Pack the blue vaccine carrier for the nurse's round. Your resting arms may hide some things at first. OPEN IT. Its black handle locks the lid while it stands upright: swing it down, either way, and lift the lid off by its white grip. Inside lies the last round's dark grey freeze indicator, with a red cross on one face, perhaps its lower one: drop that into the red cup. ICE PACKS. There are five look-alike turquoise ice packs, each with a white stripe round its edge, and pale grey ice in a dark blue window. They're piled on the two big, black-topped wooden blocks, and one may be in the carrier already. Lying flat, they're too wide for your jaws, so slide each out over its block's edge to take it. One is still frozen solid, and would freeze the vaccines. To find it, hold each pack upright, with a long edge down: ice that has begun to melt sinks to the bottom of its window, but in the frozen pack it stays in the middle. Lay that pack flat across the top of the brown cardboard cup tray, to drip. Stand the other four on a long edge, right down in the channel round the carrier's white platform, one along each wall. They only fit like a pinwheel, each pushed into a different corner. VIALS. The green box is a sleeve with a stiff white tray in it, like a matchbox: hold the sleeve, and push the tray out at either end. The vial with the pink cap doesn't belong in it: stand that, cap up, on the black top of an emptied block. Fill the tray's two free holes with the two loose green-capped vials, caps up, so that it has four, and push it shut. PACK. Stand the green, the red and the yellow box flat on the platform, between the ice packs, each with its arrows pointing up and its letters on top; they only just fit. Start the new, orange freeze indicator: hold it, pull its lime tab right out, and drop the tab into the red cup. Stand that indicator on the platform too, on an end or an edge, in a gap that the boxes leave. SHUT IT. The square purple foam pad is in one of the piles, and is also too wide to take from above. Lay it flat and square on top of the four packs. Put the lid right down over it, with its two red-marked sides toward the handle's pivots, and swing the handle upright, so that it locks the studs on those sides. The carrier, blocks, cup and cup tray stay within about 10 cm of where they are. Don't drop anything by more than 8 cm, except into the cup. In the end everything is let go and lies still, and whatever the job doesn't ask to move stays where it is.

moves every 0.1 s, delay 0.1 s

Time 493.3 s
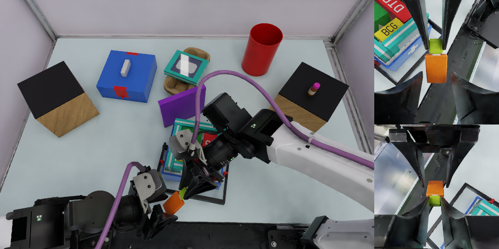C563 R496636272423535447453525585021 L491645267583546531545476414053

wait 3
L500497500
L499494499
L493489498500500501500
L487484497500500502500
L482474496
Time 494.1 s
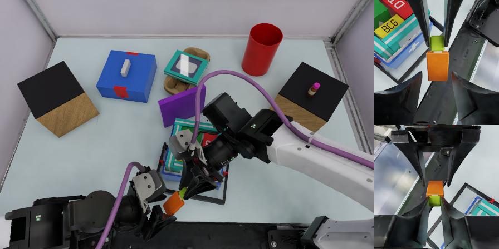C563 R496636272423535447453525585021 L489645266582548531546476415054

L479469496501500500500
L482476497
L486485499500500501500
L491495500
L495500500
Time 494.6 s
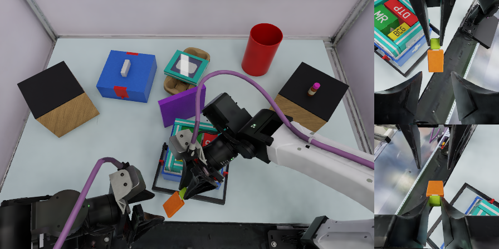C563 R496636272423535447453525585021 L484635266583545532546475415054

L498498499
L500495498
L501494499
L501494499
L501495499
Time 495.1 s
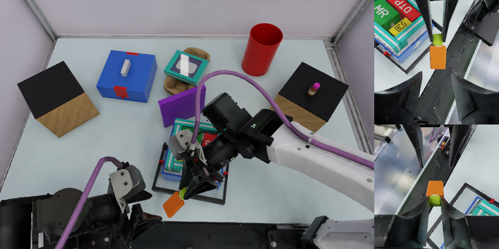C563 R496636272423535447453525585021 L483635266583546532546475415054

L501497499
hold
hold
hold
hold
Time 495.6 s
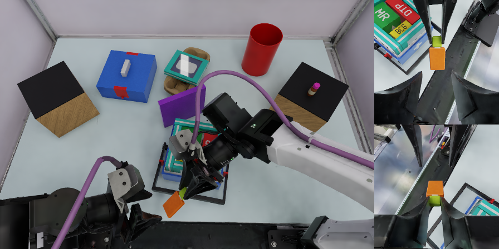C563 R496636272423535447453525585021 L483634266583546532546476415054

hold
R500486505491506500490
R500473509483511501490
R504448519468521502490
R507426525457528503490
R511413530449534505490 L501498499499500498500
R511406530445537506490 L503496497498501497500
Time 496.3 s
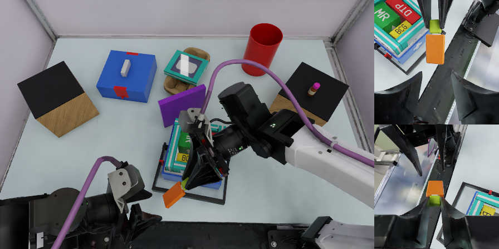C563 R498626277412524458472545585021 L483634266583546532546476415054

R513404533442539507490 L504487496493502490500
R516398538439542508490 L505478495488502483500
R516403538443541507490 L501455504479499468500
R516411537447540507490 L498436513472495457500
R512428530458532506490 L493426522469491449500
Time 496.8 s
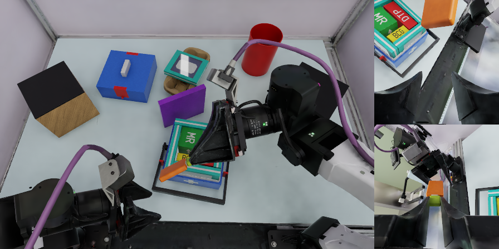C563 R502603285402508484496580561021 L482627268589535531544460420054

R507448523470523506490 L493426522467492447500
R500472518484513504490 L494436521467494449500
R497490517491507502490 L492439524467493450500
R497493515496505501490 L493447520473495456500
R497494513499504501490 L493455519477495462500
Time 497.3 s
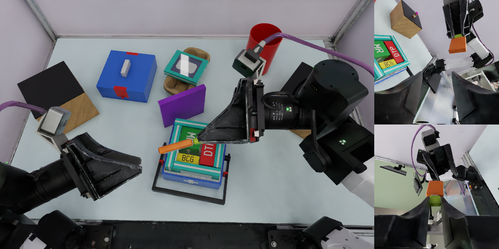C563 R505590288400502502503594533021 L478602282588492548520416450054

R498494513501504501490 L496472513483497473500
R498494513502504501490 L497484511487497482500
R498493513502504501490 L498495509491497490500
R498493513502504501490 L499501508493497494500
R498493511502504502490 L500505508495498497500
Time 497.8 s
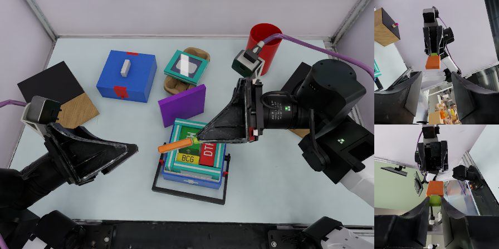C563 R504591289400503502503595531021 L477591284583477552497407463054

R499492508502503502490 L500506508496498498500
R500493504502502502490 L499506508496498498500
R500494502 L500507507496498498500
R500497500 L500507506497498499500
L500506505
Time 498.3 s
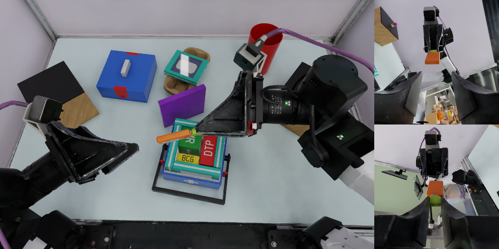C563 R504589291400501506503595532021 L477592285582477552495406466054

L499502503
hold
hold
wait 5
L505494502502499499500
L509487505505498498500
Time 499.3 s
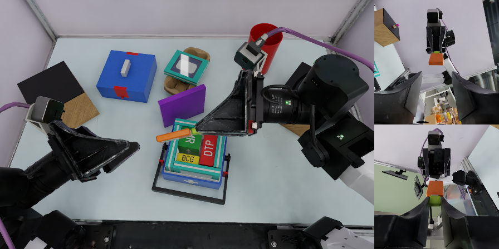C563 R504589292400501506503594533021 L477593286581478554496406467054

L515486507505498497500
L518486508505498498500
L519485507505498498500
L518483506505497497500
L517486503504498498500
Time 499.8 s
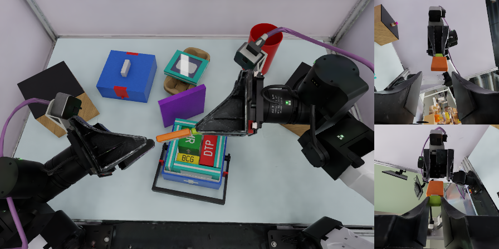C563 R504589292400501506503594533021 L485594288582479553495405470054

L515490501503499499500
L508488500504499499500
L503489501504499500500
L500489501504498500500
L499490500504499500500
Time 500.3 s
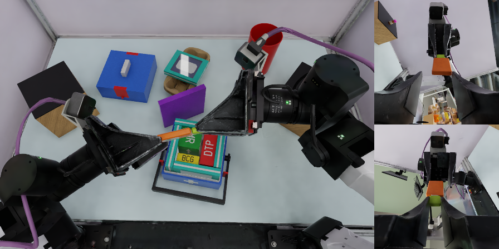C563 R504589292400501507503594533021 L489594288583479552494405470054

L500490500504499500500
L499490500503499500500
L500490499503499500500
L500492499
L500497499
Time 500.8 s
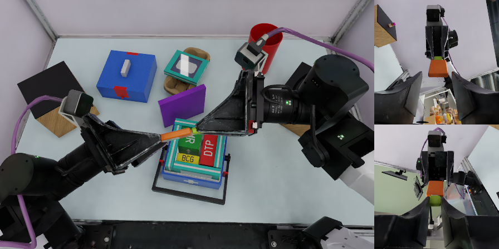C563 R504589292400501507503595533021 L489592288582477553495406467054

hold
L500502500
hold
hold
hold
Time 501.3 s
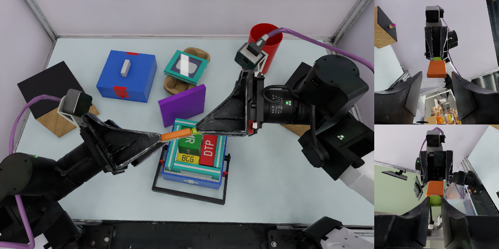C563 R504589292400501507503595532021 L489592288582478553496406467054

hold
L502499499500501498500
L504499499500501497500
L506499498500502497500
L506500498500502497500
L504501499
hold
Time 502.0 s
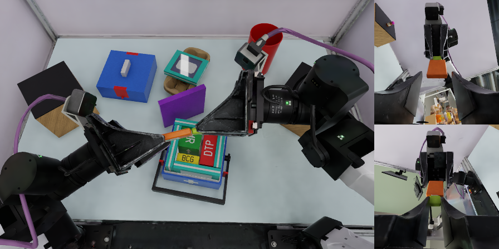C563 R504589292400501507503595532021 L491592288583477551495406467054

hold
hold
L499502501
L500503501
L500505501
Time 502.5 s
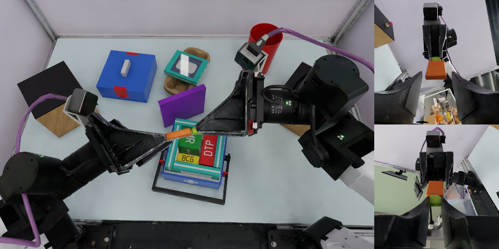C563 R504589292400501507503595532021 L491591288582476551493406466054

L500505500
L500503500
hold
hold
hold
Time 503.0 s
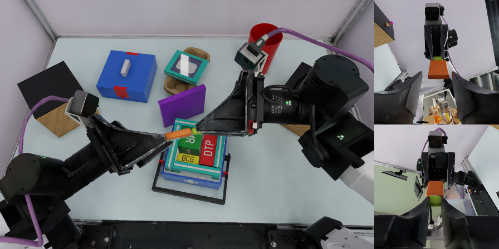C563 R504589292400501507503595532021 L491593288582476552493406468054

L500500500500500500460
L500500500500500500460
L500500500500500500460
L501502500500500501466
L501502500500500501465
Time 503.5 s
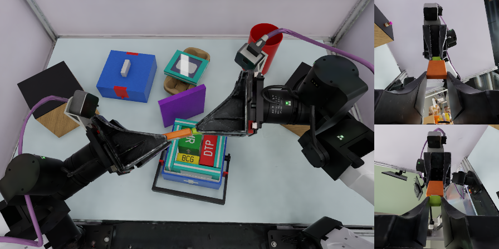C563 R504589292400501507503595532021 L491592288582475552492406467035

L500502500500500501465
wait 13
R504498499501499500490 L498504499
R508497498 L495506498499501501490
R511496498 L493507497
R514494499 L491507498
R516493501503500500490 L490506500
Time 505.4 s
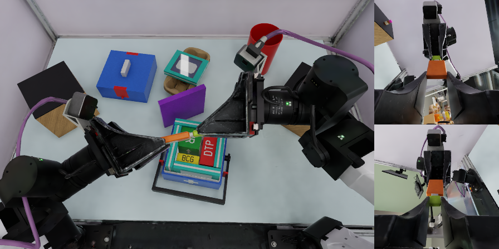C563 R505589291400502505503595531021 L490593287582475551492406467035

R514494500 L492507499498501502490
R511498502 L492500499499501500490
R509501505499500499490 L492494499501500498490
R506501504 L493491499502500497490
R503501503 L496492499501500497490
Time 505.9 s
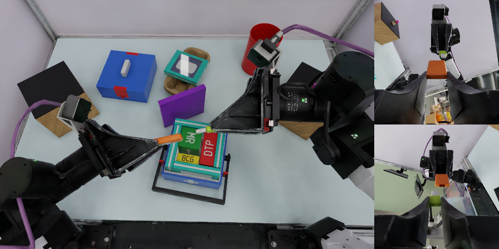C563 R510588292400501506503594533021 L487595287582479553496405469035

L498492499501501497490
L498492499501501497490
R500501502 L498491499501501497490
R500501502 L498491499501501496490
R500501502 L498491499501500496490
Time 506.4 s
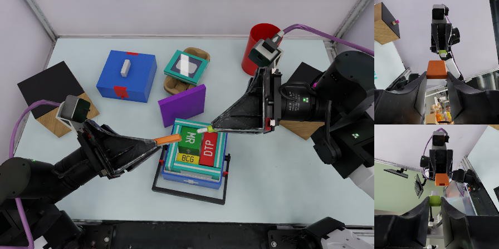C563 R511588292400501506503594533021 L487596287583480552496405469035

R500501502 L499491499501501497490
L499492499502500497490
L499493499
L499494499
R500498501 L499497499
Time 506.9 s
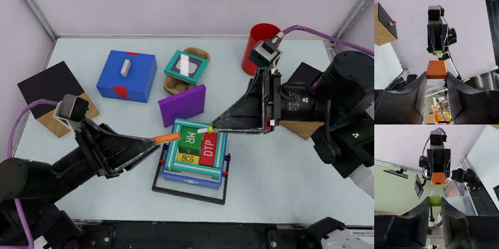C563 R511588293400502506504595532021 L486594287582477552494405468035

hold
hold
hold
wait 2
R509506508503503494490 L501501500499500502490
R519513516506507489490 L502502500499501503490
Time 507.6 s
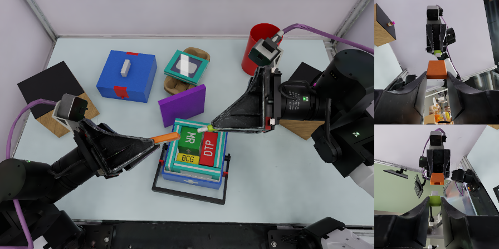C563 R511588293400502506504594533021 L486593287582476552493406467035

R537518536512515480490 L504514503498501513490
R551525548516521474490 L506525505496501522490
R556529564518526470490 L508538510494500540490
R557535572519529467490 L508552515492500555490
R552535578520530467490 L509563521490500567490
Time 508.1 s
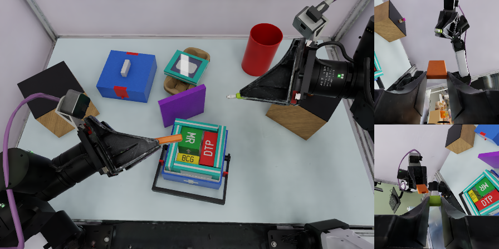C563 R527588311408519533533582546021 L488596288585493552510405470035

R551531584523531467490 L507574521488500574490
R549526586524531469490 L503578518487501577490
R548520588525531470490 L497576516488501577490
R546515590526530471490 L492567515489501574490
R546509593527530472490 L490556515491501569490
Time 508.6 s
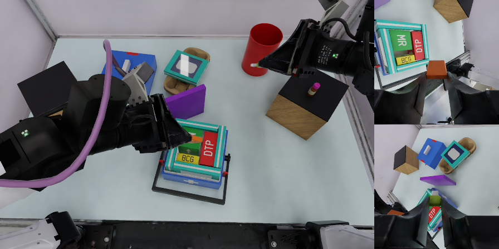C563 R545602343439539569577549541021 L499617299557569544581445481035

R544506593527530473490 L490546512493501559490
R544504593527529474490 L489538510494501551490
R539503590526527476490 L485526505496501538490
R535502588525525478490 L485514503498500527490
R528503581522521482490 L482508500499500517490
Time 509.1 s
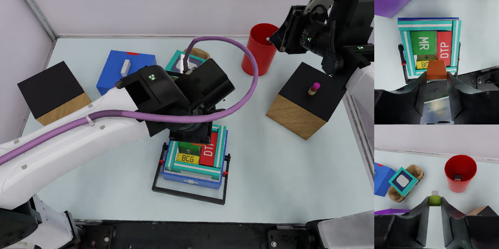C563 R559613372472537588596518523021 L505631305518591538598488481035

R521502574519517486490 L482504498499500511490
R511501562515512491490 L485503497499501508490
R503499553512507495490 L487502498499501507490
R498499537508504498490 L488502497499501507490
R495501525505502500490 L488502497499501507490
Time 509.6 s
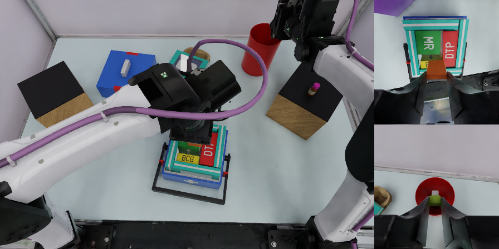C563 R566623396490531594599501510021 L504632305512592537598494482035

R495498513505502500490 L488502497500501507490
R495493507505501500490 L490502498500501506490
R495489505505501500490 L493501500500500504490
R495488505506501500490 L496500500
R495488504506501500490 L499500501
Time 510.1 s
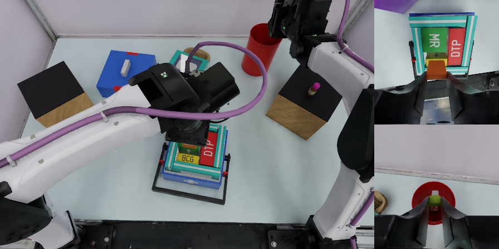C563 R566626400491532594600500510021 L501632304507593536598500481035

R495488504505501500490
R495490504505501500490
R497493502503501501490
R499495502
R501498501
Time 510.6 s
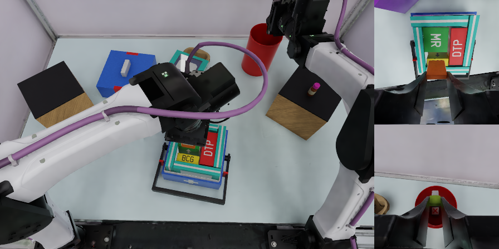C563 R564623401491527596600500509021 L500632304507593536598500481035

hold
hold
hold
R500501500499500500525
R500500499500500500525
R501501499499500500523
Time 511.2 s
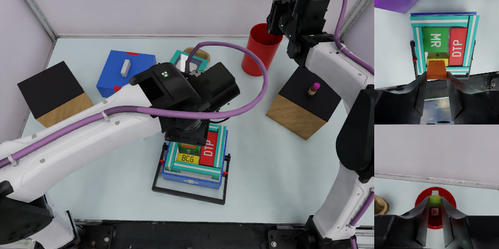C563 R564623401492526596600500509043 L500632304507593536598500481035

R501503499
R501502499
R500503499
R500503499
R500502499
R501502499
R500502499
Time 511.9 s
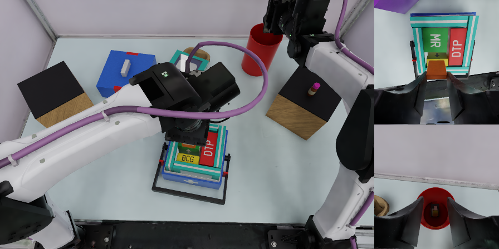C563 R564623401492527596600500509045 L501632304507593537598500481036

R500502499
hold
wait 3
R499497487500496500500 L502502501501500499490
R497494474499491499500 L503504503502500497490
R493490447497484499500 L503509503502500498490
